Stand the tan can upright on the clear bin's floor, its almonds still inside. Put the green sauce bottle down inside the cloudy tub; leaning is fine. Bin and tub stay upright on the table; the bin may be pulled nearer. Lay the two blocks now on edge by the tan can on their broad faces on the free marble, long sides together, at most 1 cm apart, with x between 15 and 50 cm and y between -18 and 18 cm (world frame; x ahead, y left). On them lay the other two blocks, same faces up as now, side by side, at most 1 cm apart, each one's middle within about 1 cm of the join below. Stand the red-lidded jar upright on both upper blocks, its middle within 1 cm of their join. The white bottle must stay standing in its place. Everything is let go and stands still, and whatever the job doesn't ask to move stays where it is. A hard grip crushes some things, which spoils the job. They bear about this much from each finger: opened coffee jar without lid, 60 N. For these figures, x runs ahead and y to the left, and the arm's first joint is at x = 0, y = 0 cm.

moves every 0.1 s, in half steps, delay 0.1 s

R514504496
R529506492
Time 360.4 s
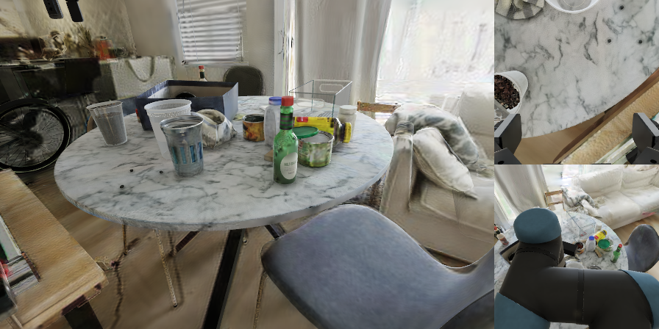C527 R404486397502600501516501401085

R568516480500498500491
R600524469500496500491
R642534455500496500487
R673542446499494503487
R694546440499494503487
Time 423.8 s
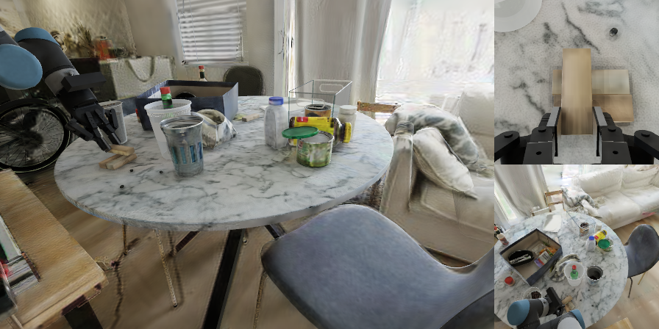C527 R403557400546587480460500409024

R500510500
R500506500
hold
hold
hold
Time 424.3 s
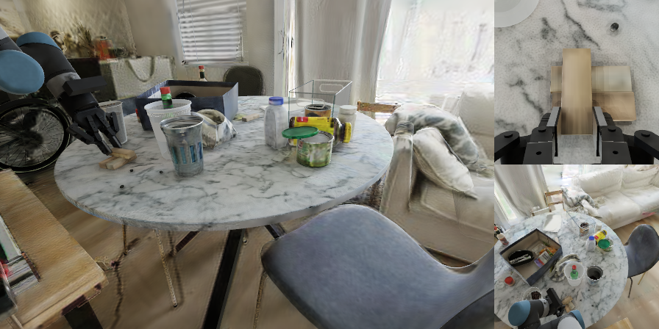C527 R403559400546587480459500409024

hold
hold
R500498500500500500516
R500498500500500500516
R500498500500500500516
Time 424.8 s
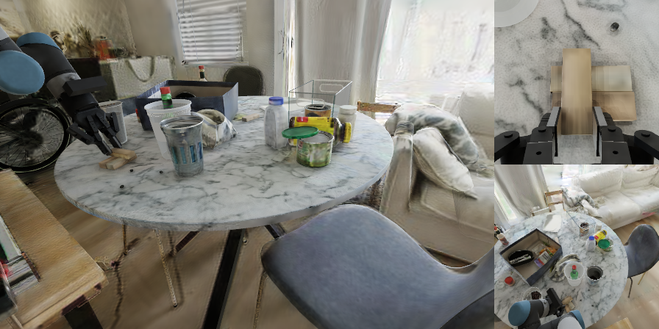C527 R403559400546587480459500409024

R500498500500500500516
R500492500500500500516
R501484502
R503460503
R507438506
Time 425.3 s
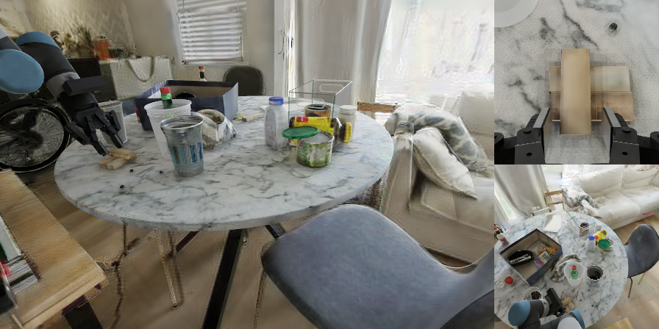C527 R402558400545587479459499409040

R525410522503500503511
R541388535505500507511
R571376561508500514518
R596370583508498518518
R620368603510498524520
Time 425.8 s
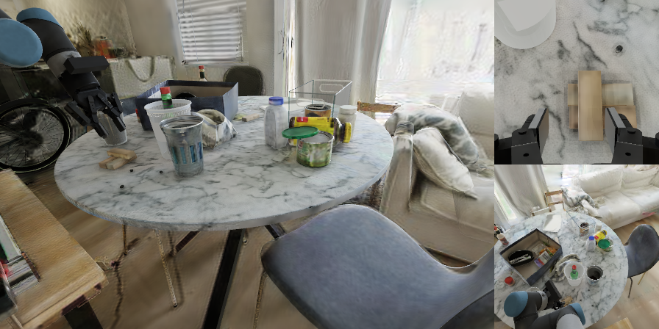C527 R407546404543588480459499409047

R636370616512498528514
R648374624512498529518
R655380630512498529514
R661400634512498529519
R665418639513498531515
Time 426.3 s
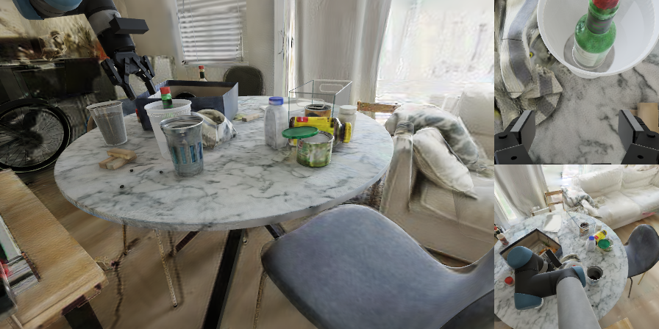C527 R426527421530594486461499408066

R671444643515498531517
R675464647515498531513
R679486650515498531510
R681500651513498531506
R681514651513498531500
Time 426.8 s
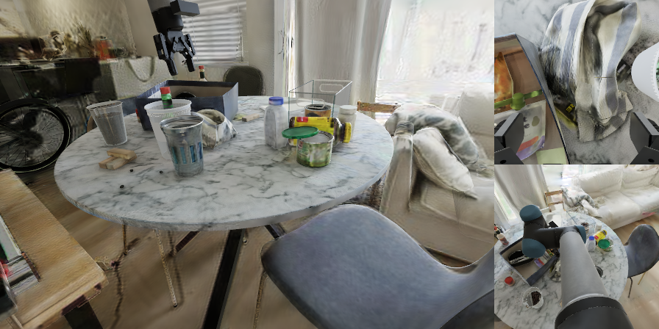C527 R452518443515599493462499408083

R681522651513498531500
R681530651513498531500
R681536651513498531500
R668550640512498529500
R653562631511498526500
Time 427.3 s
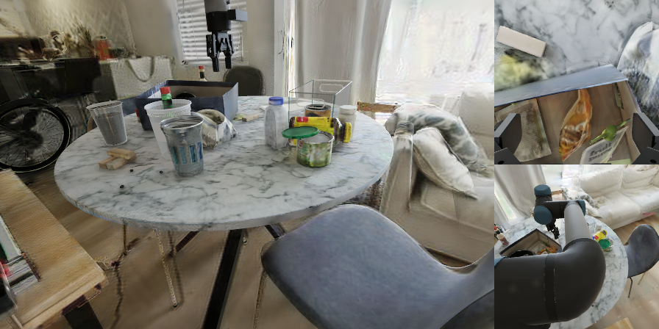C527 R479521466498600500463499407085

R618578604509500522500
R589588582507500517500
R555584553505500511500
R531576532503500507500
R516556517
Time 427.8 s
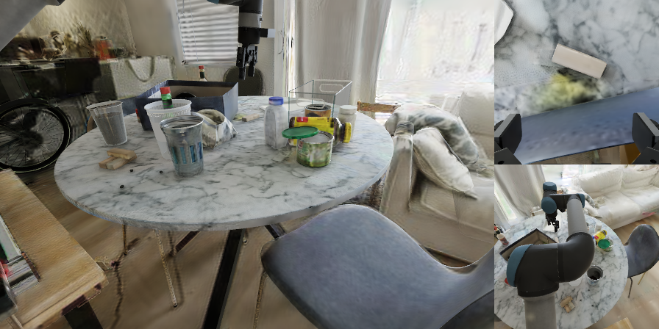C527 R495531481488599504463499407085

R509538507
R506524504
R505514502
R504510500
R504506500
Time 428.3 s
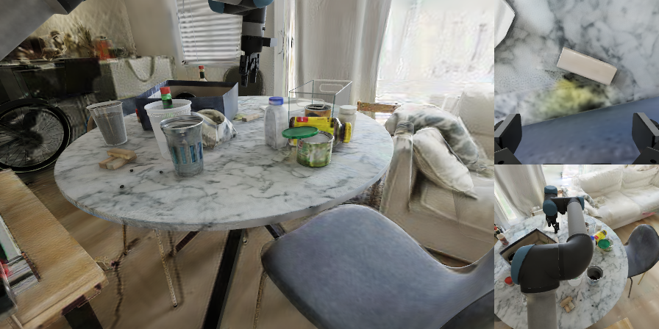C527 R496537483486599504463499407085

R504504500
hold
hold
hold
hold
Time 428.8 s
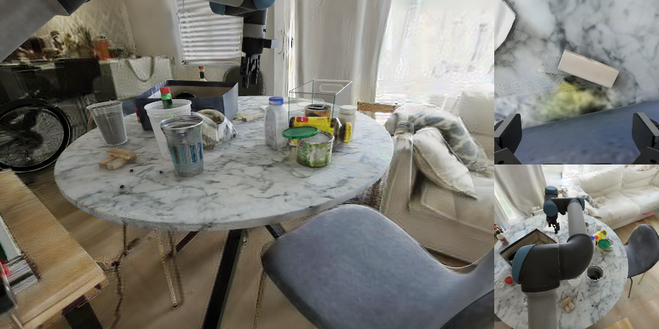C527 R497537483486599505463499407085

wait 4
R500500494499510498500
R502502488499520498500
R506512478498538496500
R511520469498556494500
R512542467498562494500
R510562467498564494500
R505588476498548494500
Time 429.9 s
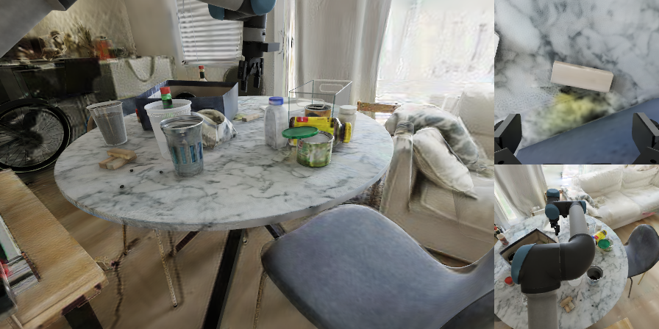C527 R498541480489599506445499416085

R499608487498534496500
R496612495498520496500
R494614500499510498500
R492598501
R491584504
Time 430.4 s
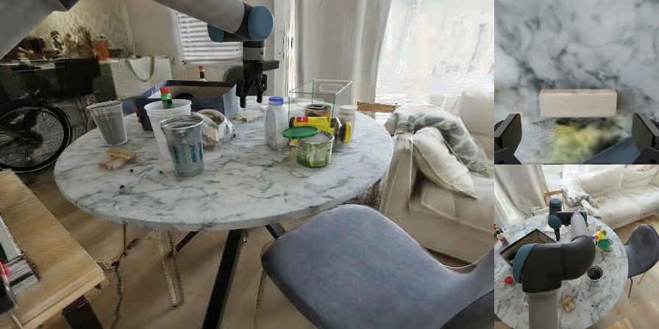C527 R498556478492599507431500427085

R493562503
R493546503
R494530500
R494520500
R494514500
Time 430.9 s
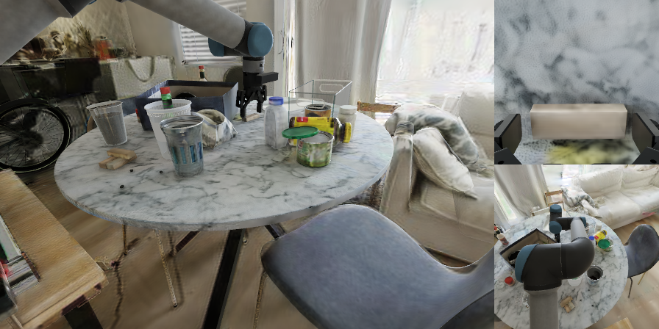C527 R498564478492599507431500428085

R496510500
R496508500
R496506500
R496504502
hold
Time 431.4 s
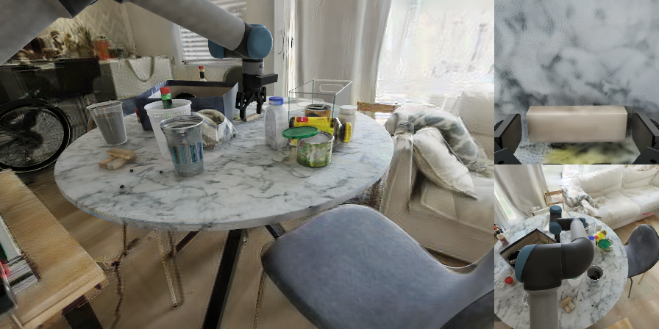C527 R497565478492599507431500428085

hold
hold
hold
hold
R502498499500500500460
R502498499500500500460
